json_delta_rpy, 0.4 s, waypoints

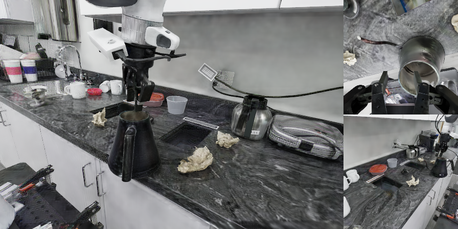R 346 -133 182, 9 23 -97, -34 -91 -25, 50. Camera 10 -465 335, 80 48 -36, 54 -84 7

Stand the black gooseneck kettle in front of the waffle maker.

{"arm": {"position": {"x": -11.4, "y": 1.9, "z": 2.9}, "rotation": {"roll": 0.5, "pitch": 0.2, "yaw": 1.5}, "grip": 0.57}}
